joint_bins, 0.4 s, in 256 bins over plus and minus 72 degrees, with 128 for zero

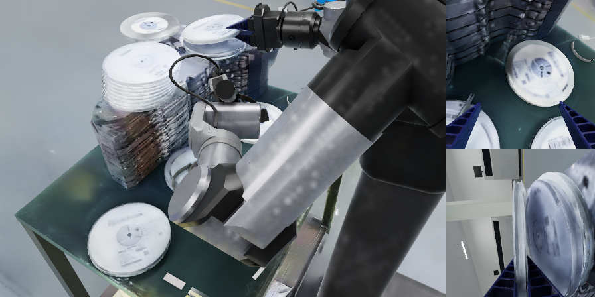R joints 2 -45 28 -122 -132 -36 -96, 456 -237 241, 98 0 -18, -18 0 -98, 11. L joints -32 39 -57 -105 40 34 73, 338 -53 95, 33 -70 -63, -77 -58 25, 101. Camera -21 601 733, 37 -61 -70, -86 -51 -1

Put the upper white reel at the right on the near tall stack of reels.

127 127 129 128 125 127 126 59 127 126 127 131 128 128 129 248
